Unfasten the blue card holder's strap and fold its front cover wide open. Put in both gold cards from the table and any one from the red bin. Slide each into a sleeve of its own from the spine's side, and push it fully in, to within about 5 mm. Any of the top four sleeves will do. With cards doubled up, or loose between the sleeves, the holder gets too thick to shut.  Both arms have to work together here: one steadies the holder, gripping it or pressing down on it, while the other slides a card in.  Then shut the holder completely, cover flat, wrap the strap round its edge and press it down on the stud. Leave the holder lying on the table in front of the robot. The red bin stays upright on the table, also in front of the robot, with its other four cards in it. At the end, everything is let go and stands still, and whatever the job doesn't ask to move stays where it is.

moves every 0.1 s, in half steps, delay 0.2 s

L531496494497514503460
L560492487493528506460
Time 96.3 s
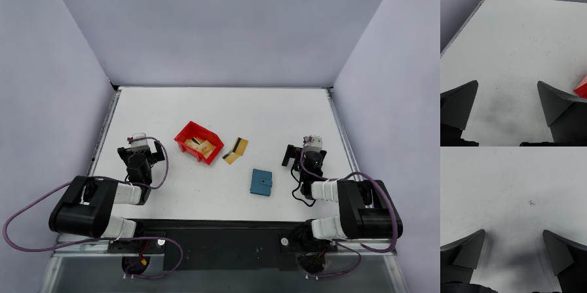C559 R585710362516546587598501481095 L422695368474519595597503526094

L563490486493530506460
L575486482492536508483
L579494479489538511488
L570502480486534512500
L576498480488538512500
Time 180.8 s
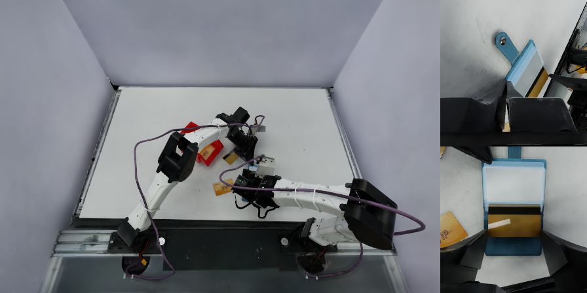C559 R537708325517576562597497476084 L538712353569565469542428445000

L489520500501500509500
L489520500501500509500
L489520500501500509500
L489520500501500509500
L489520500501500509500
L489520500501500509500
L489520500501500509500
L489520500501500509500
L489520500501500509500
L489520500501500509500
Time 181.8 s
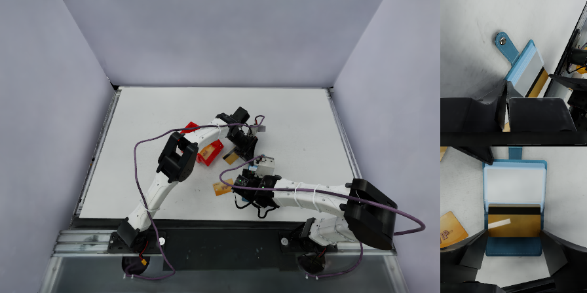C559 R537708326517575563597498476084 L538712353569565469542428444000

R501502494 L489520500501498509500
R499502493 L489520500501498509500
R499502493 L489520500501498509500
R497500488 L489520500500498511500
R497500481 L489520500500498511500
R495498476 L489520500500498511500
R492496473 L489520500500498511500
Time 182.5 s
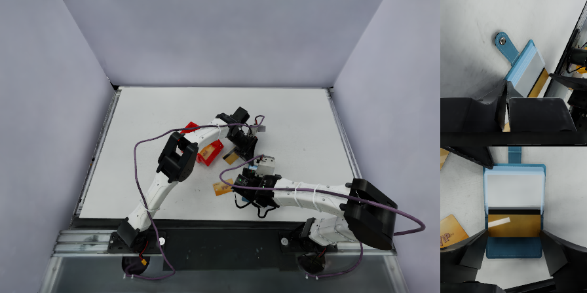C559 R537708326518575564597497476084 L538712353569565468542428445000

R495490481 L489520500500498511500
R497482488 L489520500500498511500
R497480501 L489520500500498511500
R495480511 L489520500500498511500
R490478513502500505490 L489520500500498511500
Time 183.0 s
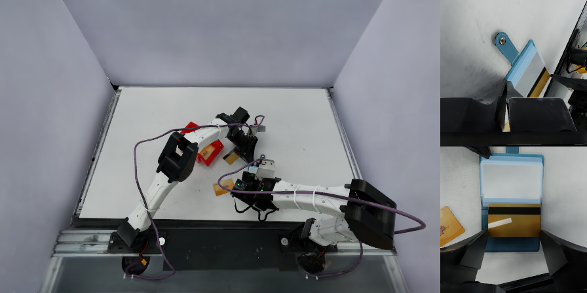C559 R538708322519576562597494477084 L538712353569565468542428445000

R488480517504500506490 L489520500500498511500
R489480521504500506490 L489520500500498511500
R486480522504500506490 L489520500500498511500
R485482520503498508490 L489520500500498511500
R483482514503498508490 L489520500500498511500
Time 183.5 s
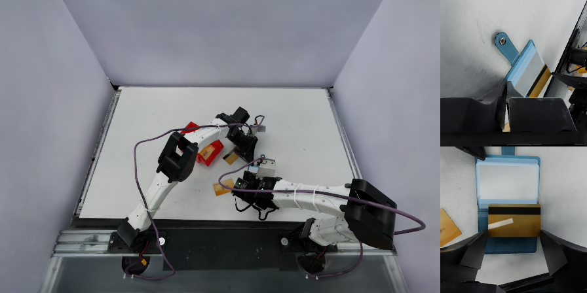C559 R539708323521576562597493476084 L538712353569565468542428444000

R481482514503498508490 L489520500500498511500
R482482512505500509490 L489520500500498511500
R482482512505500509490 L489520500500498511500
R482482512505500509490 L489520500500498511500
R482484512505500509490 L489520500500498511500
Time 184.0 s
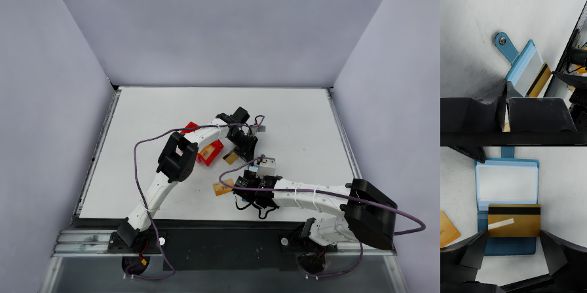C559 R539708324520576562597493477084 L538712353569565469542428444000

R488488508504500506490 L489520500500498511500
L489520500500498511500
R506504496 L489520500500498511500
R507506494 L489520500500498511500
R506506496 L489520500500498511500
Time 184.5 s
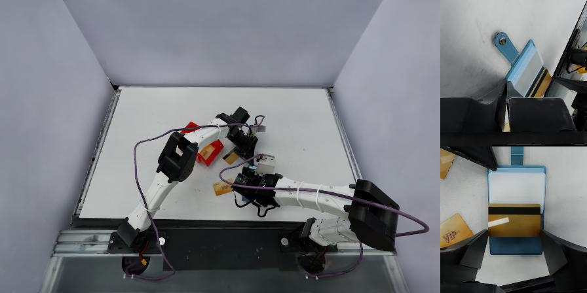C559 R536705326517575564597499476084 L538712353569565468542428444000

R506506496 L489520500500498511500
R506506496 L489520500500498511500
R506504496 L489520500500498511500
R506504496 L489520500500498511500
R506504496 L489520500500498511500
R506504496 L489520500500498511500
R506504496 L489520500500498511500
R506504496 L489520500500498511500
R505504498 L489520500500498511500
R505504498 L489520500500498511500
R503504499 L489520500500498511500
R503504499 L489520500500498511500
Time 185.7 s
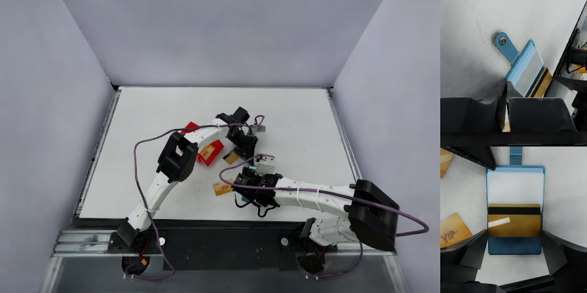C559 R537705326517575564597498476084 L538712353569565468542428444000

L489520500500498511500
L489520500500498511500
L489520500500498511500
L489520500500498511500
L489520500500498511500
R498504499 L489520500500498511500
R498508499 L489520500500498511500
R498512499 L489520500500498511500
R497514501 L489520500500498511500
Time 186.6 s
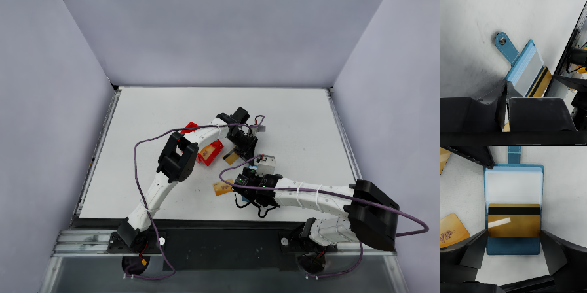C559 R538706325518575563597497477084 L538712353570565468542428444000

R495510502 L489520500500498511500
R492506503 L489520500500498511500
R493504501 L489520500500498511500
R494504499 L489520500500498511500
R494504499 L489520500500498511500
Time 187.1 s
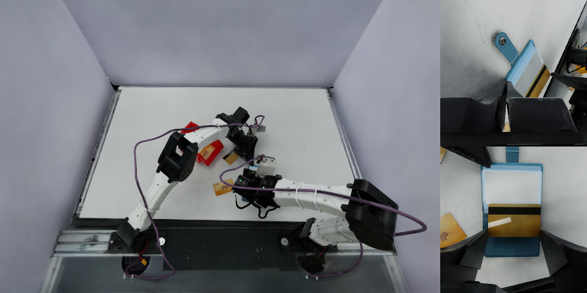C559 R538707325519575564597496476084 L538712353570565468542428444000

R494504499 L489520500500498511500
R494504499 L489520500500498511500
R496504498 L489520500500498511500
R497504497 L489520500500498511500
R497502497 L489520500500498511500
R499502497 L489520500500498511500
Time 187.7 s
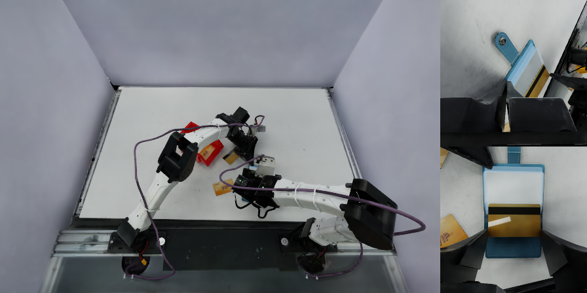C559 R537707326518574564597497476084 L538712353570565468542428444000

R499502497 L489520500500498511500
R499502497 L489520500500498511500
R499502497 L489520500500498511500
R499502497 L489520500500498511500
R499502497 L489520500500498511500
R499502497 L489520500500498511500
R499502497 L489518500500498511500
R499502497 L489520500500498511500
R499502497 L489520500500498511500
L489520500500498511500
L489520500500498511500
L489520500500498511500
L489520500500498511500
L489520500500498511500
R501500503 L489520500500498511500
R501500507 L489520500500498511500
R503498512 L489520500500498511500
R504498517500498500490 L489520500500498511500
R508498523 L489520500500498511500
R508496527503498497490 L489518500500498511500
R510496528 L489518500500498511500
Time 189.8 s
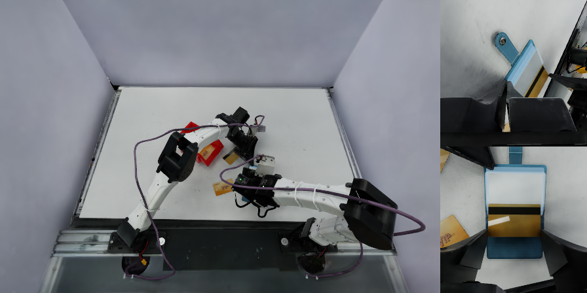C559 R537708327517575564597498476084 L538712353570565468542428444000

R509496530 L489520500500498511500
R509496525 L489518500500498511500
R509496525 L489520500500498511500
R507496525 L489518500500498511500
R508496523 L489518500500498511500
